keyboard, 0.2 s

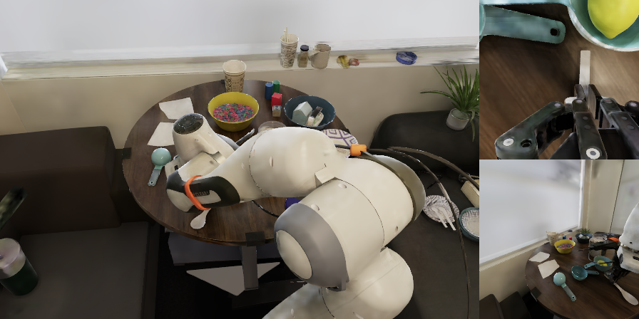R -82 880 701, 9 98 15, 90 -1 -44, 11. Camera 897, 0 71 70, 100 0 0

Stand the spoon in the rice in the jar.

> a5 r32 s4 i1 e1 l1 x11
